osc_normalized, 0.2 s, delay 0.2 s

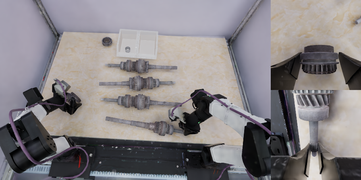R 126 -220 20, -24 46 -85, 96 -3 -28, 17. L 265 352 49, 71 -49 -51, -57 -82 1, 90. Camera -81 16 840, 46 2 -89, 4 -100 0

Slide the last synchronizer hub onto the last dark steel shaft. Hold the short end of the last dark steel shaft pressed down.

[-0.002, 0.001, 0.000, 0.000, 0.000, 0.000, 1.00, 0.000, 0.000, 0.000, 0.000, 0.000, 0.000, -0.43]
